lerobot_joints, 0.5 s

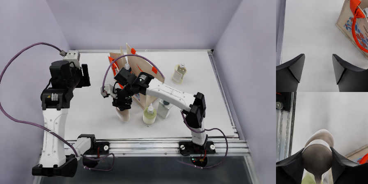R joints 61 114 113 -58 -24 -32, 184 130 204, -14 60 -78, 98 18 -4, 47. L joints -2 56 81 -56 -2 -1, 269 308 345, 86 2 -51, 2 -100 0, 57. Camera -168 39 961, 50 0 -87, -1 -100 0
{"right_j1.pos": 60.5, "right_j2.pos": 113.7, "right_j3.pos": 113.4, "right_j4.pos": -58.5, "right_j5.pos": -24.1, "right_j6.pos": -32.2, "right_grip.pos": 55, "left_j1.pos": -1.8, "left_j2.pos": 56.3, "left_j3.pos": 81.5, "left_j4.pos": -55.6, "left_j5.pos": -2.4, "left_j6.pos": -1.2, "left_grip.pos": 67}

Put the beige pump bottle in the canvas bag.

{"right_j1.pos": 60.5, "right_j2.pos": 109.4, "right_j3.pos": 140.9, "right_j4.pos": -73.5, "right_j5.pos": -4.2, "right_j6.pos": 4.0, "right_grip.pos": 2, "left_j1.pos": -1.8, "left_j2.pos": 56.3, "left_j3.pos": 81.5, "left_j4.pos": -55.6, "left_j5.pos": -2.4, "left_j6.pos": -1.2, "left_grip.pos": 67}
